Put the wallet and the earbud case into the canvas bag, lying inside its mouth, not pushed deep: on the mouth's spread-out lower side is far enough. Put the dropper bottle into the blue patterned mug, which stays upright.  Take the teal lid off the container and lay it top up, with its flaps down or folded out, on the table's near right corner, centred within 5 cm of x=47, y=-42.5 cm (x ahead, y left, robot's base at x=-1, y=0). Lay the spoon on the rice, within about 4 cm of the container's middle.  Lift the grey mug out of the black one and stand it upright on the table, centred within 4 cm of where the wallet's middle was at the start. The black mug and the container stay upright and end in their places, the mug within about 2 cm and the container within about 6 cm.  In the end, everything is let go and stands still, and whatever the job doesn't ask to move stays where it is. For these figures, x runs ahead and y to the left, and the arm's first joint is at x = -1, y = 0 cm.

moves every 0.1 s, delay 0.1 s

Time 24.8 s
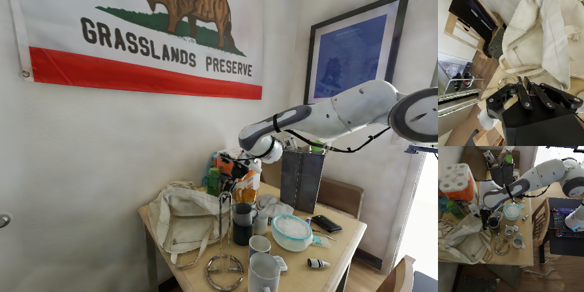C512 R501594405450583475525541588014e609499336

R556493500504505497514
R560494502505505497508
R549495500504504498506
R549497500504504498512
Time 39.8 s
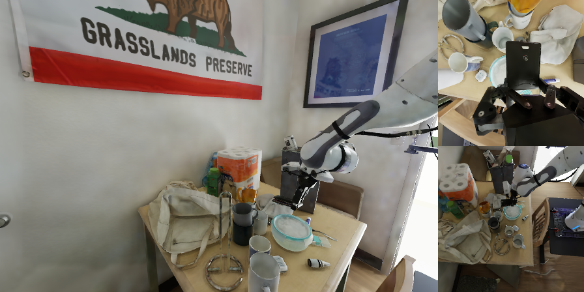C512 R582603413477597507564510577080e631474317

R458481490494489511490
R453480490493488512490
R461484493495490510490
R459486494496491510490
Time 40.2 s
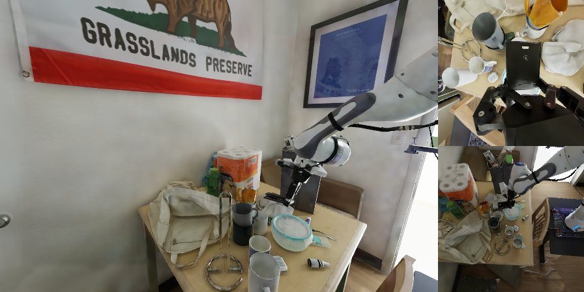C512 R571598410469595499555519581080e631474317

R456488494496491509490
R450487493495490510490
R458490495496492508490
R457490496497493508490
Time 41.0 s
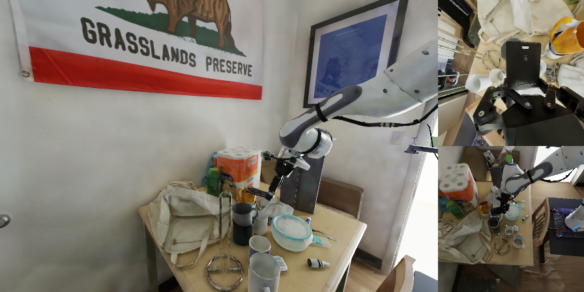C512 R548591407460591490541528587080e626477320

R452493494497496506490
R446493493496496506490
R454494494496497506490
R452497495496497506490
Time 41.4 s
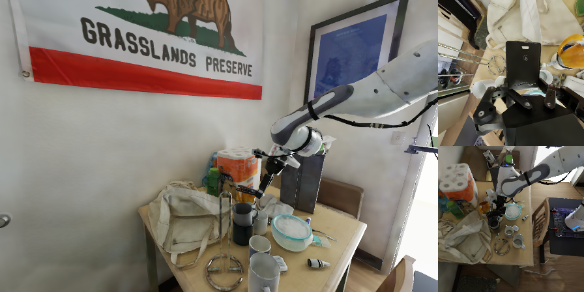C512 R537588405458590487536530589080e623479322

R451499495496497506490
R445500494496497506490
R453500494497498505490
R452503494497498506490
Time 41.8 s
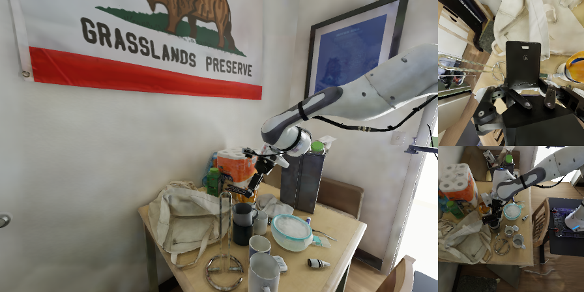C512 R525588404455588485531531590080e618483324

R450506495496497506490
R446508495496497507490
R454508496496497506490
R454512496496498506490
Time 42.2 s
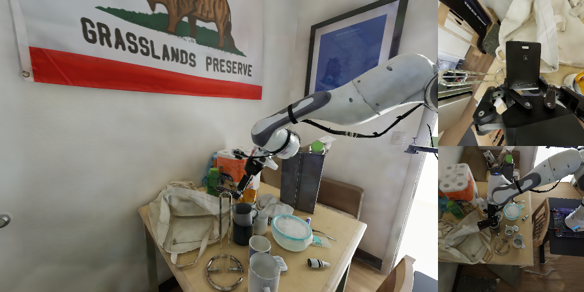C512 R513589403453586483527533591080e614488327

R452516496496497506490
R448518495496497507490
R456516496496498506490
R456519496496498506490
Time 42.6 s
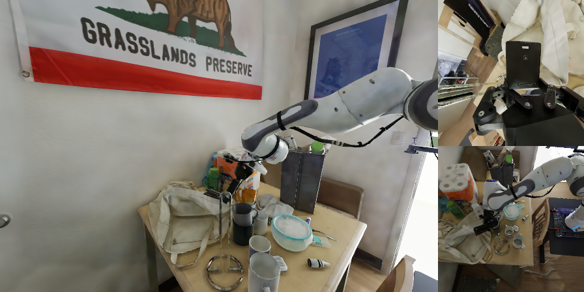C512 R503594402451585480523535591080e608495331

R455522497496498506490
R455522497496498506490
R454527496495498506490
R454531495495498506490
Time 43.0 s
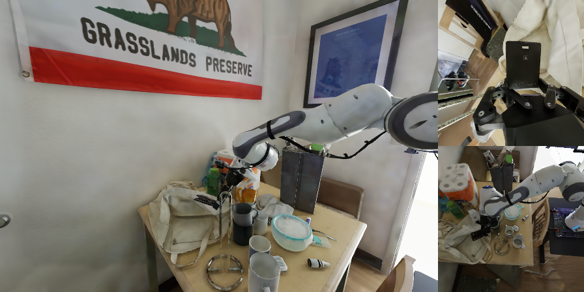C512 R493601402449583478520536591080e603503334

R463522496495499506490
R464525496495500506490
R463526496495500505490
R469519496495500505490
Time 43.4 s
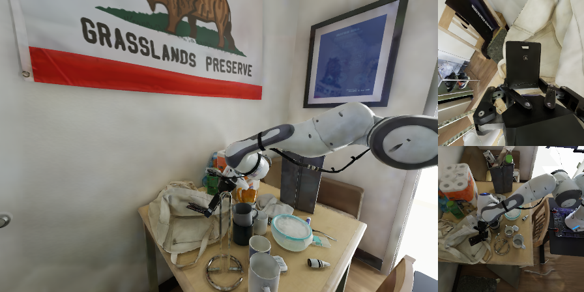C512 R485609401448582476517538591080e598514337

R468524495495500504490
R467529495495500504490
R472522495495500504490
R474525495496500504490
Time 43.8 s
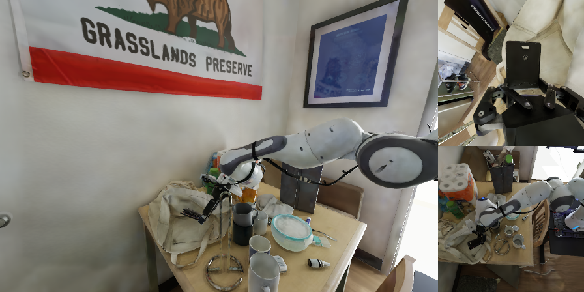C512 R478617401447581474516540590080e595524339

R477525495496501504490
R478523495496501503490
R481517495496501503490
R484515495497501503490
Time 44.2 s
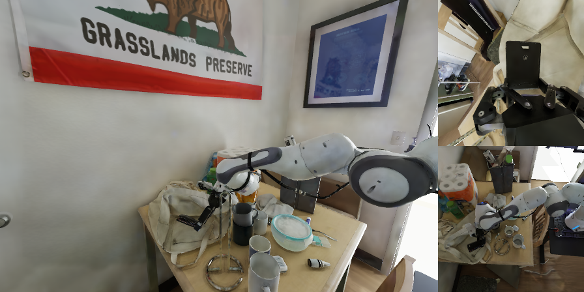C512 R474625400446580473515541590080e593534339

R486513494497500502490
R488511494497500502490
R489509494497500502490
R490509494497501502490
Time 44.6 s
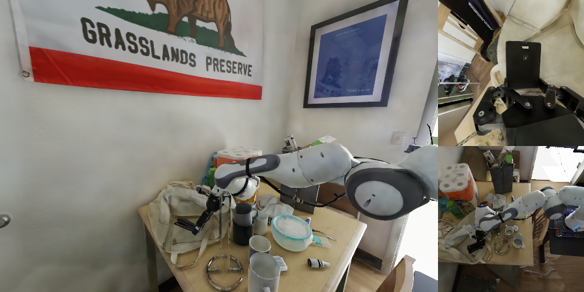C512 R472629400445579472515542590080e592541339

R491509494497501501490
R491509493
R491509493
R492508493
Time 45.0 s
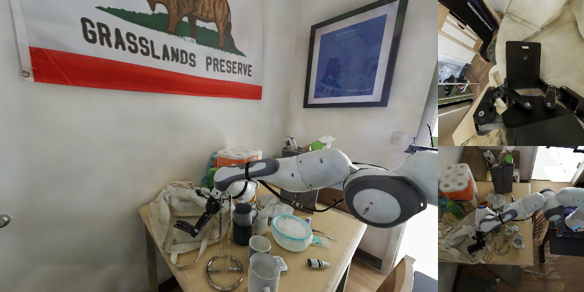C512 R471631400445579472515542589080e591545339

R493505494
R494502494
R495500495
R496500494
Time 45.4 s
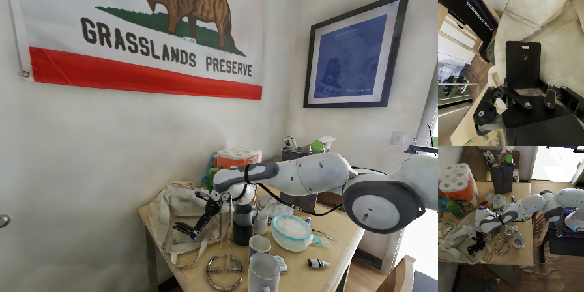C512 R470633400445578472515542589080e591548339

R496500494
R496501495
R497501496
R498501498
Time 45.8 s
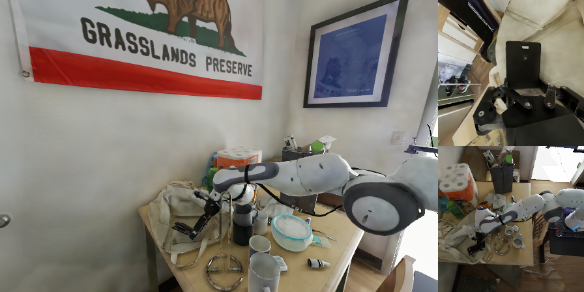C512 R470633399445578471515544589080e591549339

hold
hold
hold
hold
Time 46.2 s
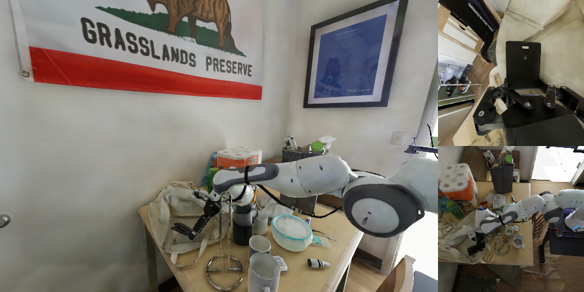C512 R469633398444578471515544588080e591550339

hold
hold
R501499500500500500514
R501499500500500500509
R501499500500500500509
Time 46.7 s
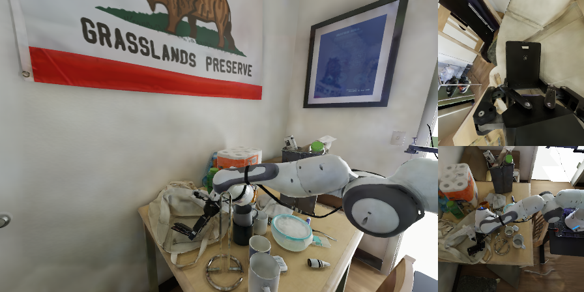C512 R469633398444578471515544588082e591550339

hold
hold
hold
hold
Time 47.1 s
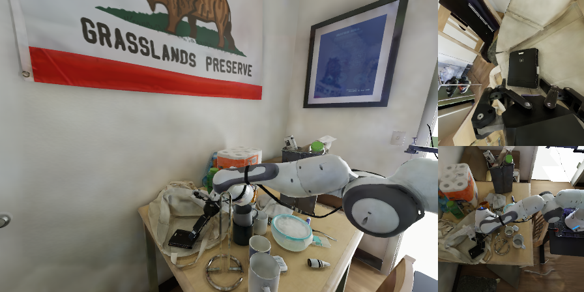C512 R469633398444578471515544588088e591550339

hold
hold
hold
hold
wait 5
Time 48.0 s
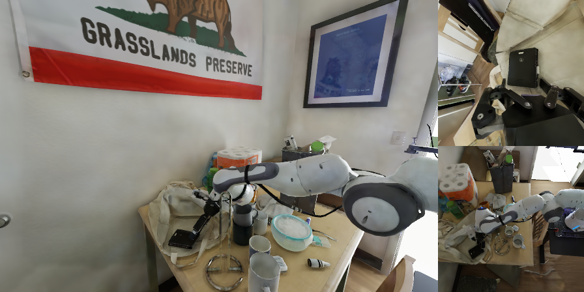C512 R469633398444578470515544588088e591549339

hold
hold
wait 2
R505478503
R510457506501499501500
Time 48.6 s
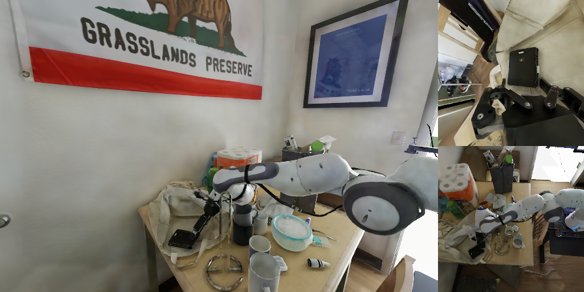C512 R470633398445578470515545588088e591547339

R521441506505495501500
R532433505508491501500
R543440501511486500500
R551449498514482499500
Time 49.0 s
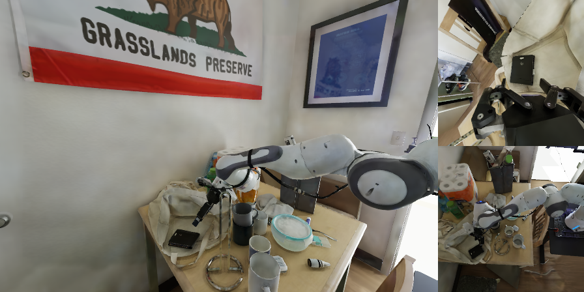C512 R473617402444578472509539592088e594533340

R554463496515481498500
R555471495515480498500
R554478496515481498494
R553480497515481498494
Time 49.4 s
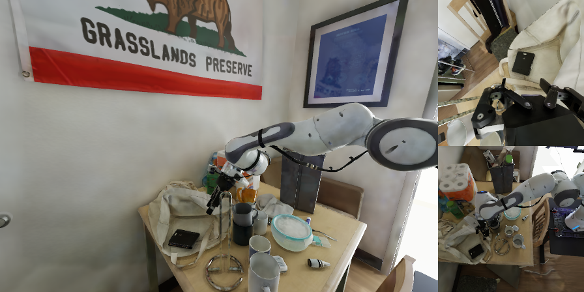C512 R486604402449582473490526596088e600513338

R552483499515482498488
R552484500515482499493
R552487501515482499488
R553489502514483499493
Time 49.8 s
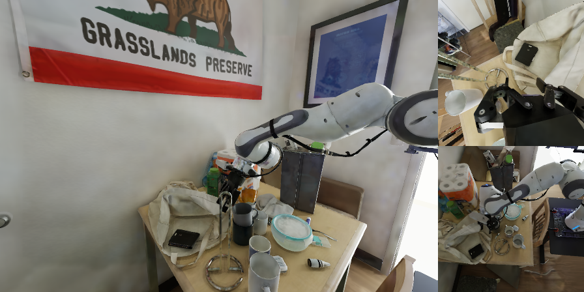C512 R500599400454585475471512595074e607500335

R553491503513484498488
R552493503513484498493
R552494504513485498488
R551495504512486498493
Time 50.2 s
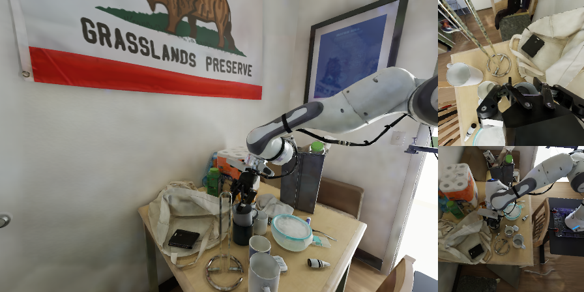C512 R515597400460589478454502589060e613491331

R551496505512486498488
R550496506511487497493
R550496507511488496488
R549496507510488495493
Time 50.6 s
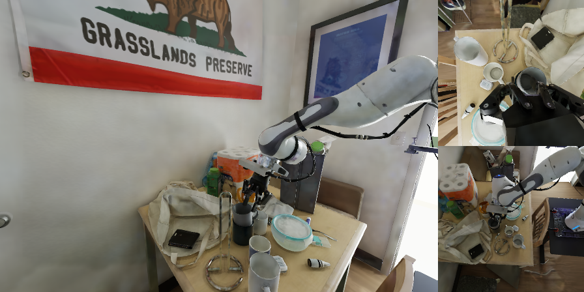C512 R530598399465592481441495580046e619484327

R548497508510488494490
R547497508510489493495
R547498509510489493500
R546498510510488494500
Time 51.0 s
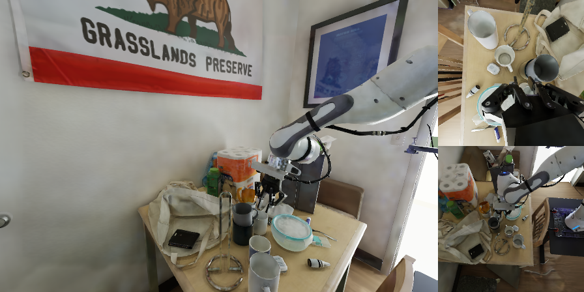C512 R545599398474595484430493571035e624480323

R546498510509487495500
R546498511509486495500
R547498511509485495500
R546498512509484496500
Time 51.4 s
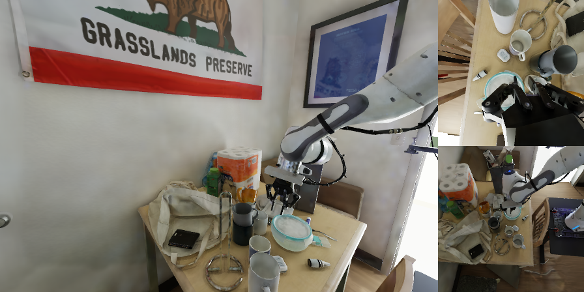C512 R560601398482598488420493560035e628476320

R545498512509483496500
R545498512508483496500
R545499512508483496500
R545499513508483496500
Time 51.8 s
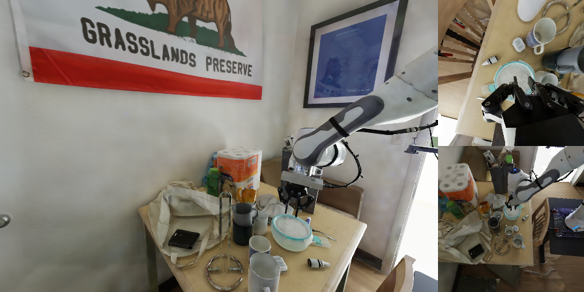C512 R574603397489599491410494543035e632474317

R545501513508484495500
R542502514508485495500
R529500514506489496500
R523502515506491497500
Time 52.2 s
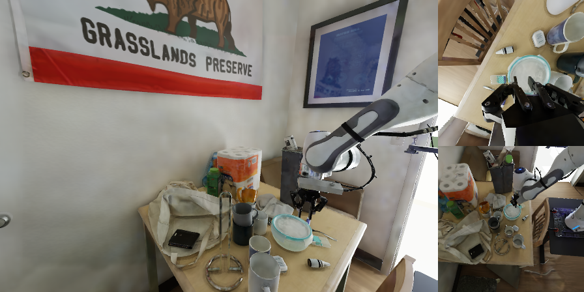C512 R588606397496600495404498527035e635472315

R518503516505493498500
R516504517505494498500
R513505518504496498500
R509505519504497499500
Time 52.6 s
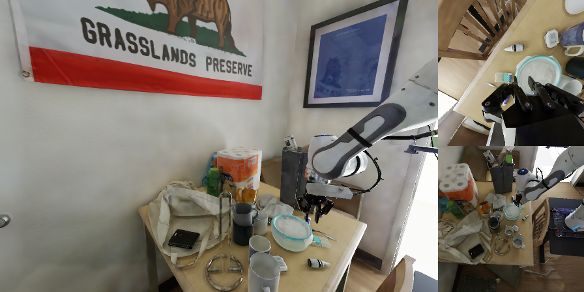C512 R595610396499600496402500519035e636471315

R506505520504498499500
R503504520504499499500
R502505521503500499500
R500506522503500500500
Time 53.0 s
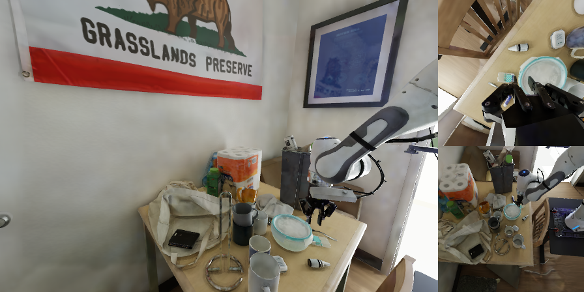C512 R597612395500600497401501516035e637471315

R500507523503500500500
R500508523503500500500
R499505523503501500500
R499503523503501500500
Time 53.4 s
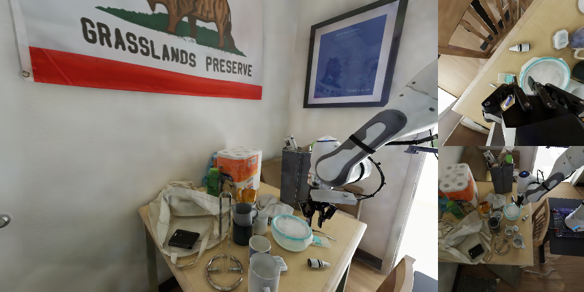C512 R597614395501600498401501515035e636472316

R498500523503501500500
R498498523503501500500
R498498523503501500500
R498498523503501500500
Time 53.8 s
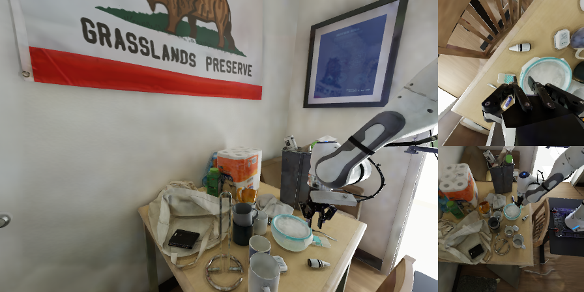C512 R597615395501600498401501515035e636472317

R498498521
R498499517
R497501511
R498501505
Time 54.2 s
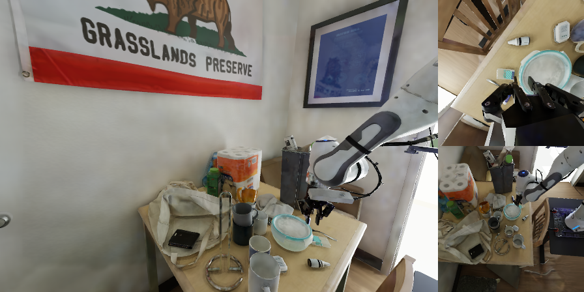C512 R597614400500600500401500516035e635473318

hold
R500499498
R500498497
R500498497
